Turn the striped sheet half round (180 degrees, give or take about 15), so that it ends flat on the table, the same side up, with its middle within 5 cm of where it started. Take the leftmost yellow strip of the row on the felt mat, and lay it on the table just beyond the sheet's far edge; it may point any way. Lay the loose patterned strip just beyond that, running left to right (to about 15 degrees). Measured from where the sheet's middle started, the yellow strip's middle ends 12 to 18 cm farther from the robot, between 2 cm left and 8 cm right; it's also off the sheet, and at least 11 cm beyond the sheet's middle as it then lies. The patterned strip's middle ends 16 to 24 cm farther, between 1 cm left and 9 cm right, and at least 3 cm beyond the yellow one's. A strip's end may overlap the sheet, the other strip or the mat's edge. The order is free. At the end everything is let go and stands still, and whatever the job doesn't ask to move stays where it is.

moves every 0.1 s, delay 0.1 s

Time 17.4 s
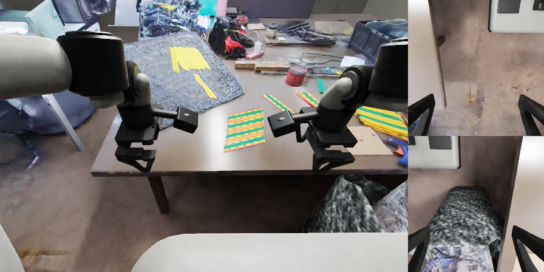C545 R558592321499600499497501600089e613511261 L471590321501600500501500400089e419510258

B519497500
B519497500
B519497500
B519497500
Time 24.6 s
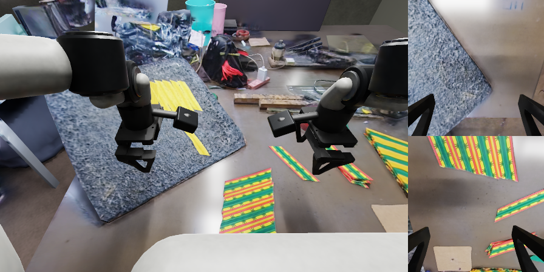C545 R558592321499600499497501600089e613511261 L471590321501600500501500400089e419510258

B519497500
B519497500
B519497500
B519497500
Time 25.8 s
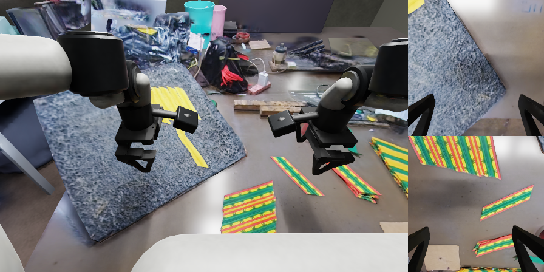C545 R558592321499600499497501600089e613511261 L471590321501600500501500400089e419510258

hold
R502502501500502500479 L499499504500502501474
R503505504500505500479 L498500508501504502474
R506512508500511500490 L497502517501510503485
R508518514500515500500 L496504524501515505500
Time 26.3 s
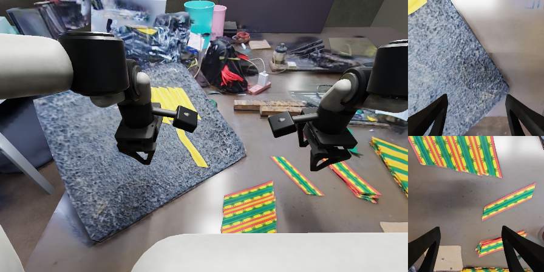C545 R559593322499600499502501600066e612512263 L470590323499600501497501400061e420511259

R510525517500519500500e496512524 L493506531502519507500e508497516
R511529518500522500500e496517526 L493507535502522508500e509498518
R512530519500522499500 L492503540504522508500
R511531519499522500500 L494501542505523508500
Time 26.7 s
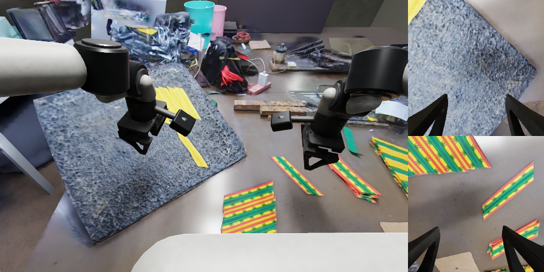C545 R564603329499600501530500595067e612519271 L466594335490599504470501405061e422512265

R512533518499523501500 L494505539503522508500
R512534517499524501500 L493508537502522508500
R512535515498524500500 L494507538502523508500
R511535515498523500500e493533517 L494506539503522508500
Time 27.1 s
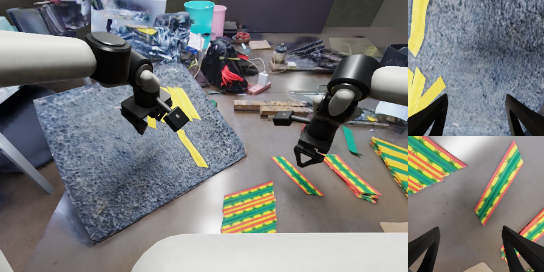C545 R570614338499600502560499580067e612533279 L463595351482597514440500420061e424515273

R510535515498522501500e491525515 L495506540503522508500
R511532517499521500500 L496506539503523507500
R508530517500516500500 L496507539503523507500
R505532514500511501500 L496507539503522507500
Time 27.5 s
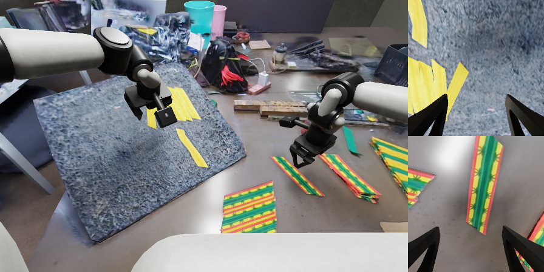C545 R576627345501600500582499557067e609544285 L459598367476594525418494443061e428519281

R503529510500506501500e490508510 L497508539502521506500
R503523509e490502509 L498508538502521506500
R501513506 L497512534502516504500
R499505508 L498515531501511503500
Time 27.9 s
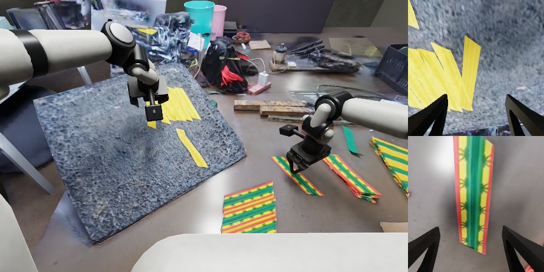C545 R579639348501600499586500550067e605550288 L455601383475590536406487468061e433525290

R498502504 L499516525500506501500
R499501502 L502514520500503500500
L503510513
L503507508
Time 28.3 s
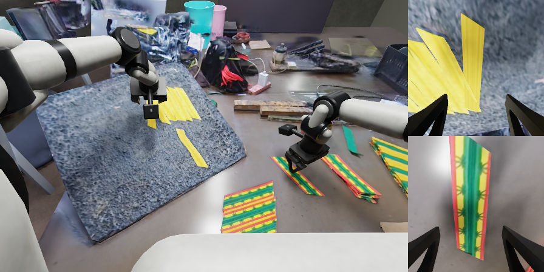C545 R579640349501600500586500550067e604550289 L452607393475589538405484475061e440531297

Re498493502 L503502504
Re498493502 L503500502
R499497501 L503499501
R498497501 L501498501
